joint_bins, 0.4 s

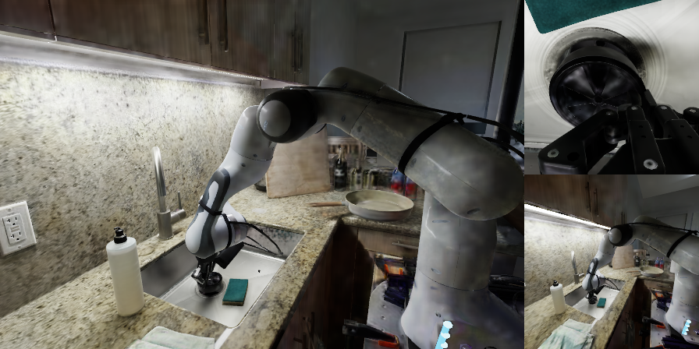R joints -5 58 -2 -100 14 170 -23, 661 -92 -118, 19 -1 -98, -8 100 -3, 8. Camera 125 546 476, 42 -87 -25, -90 -43 -2

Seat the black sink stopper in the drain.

127 128 129 128 131 128 125 0
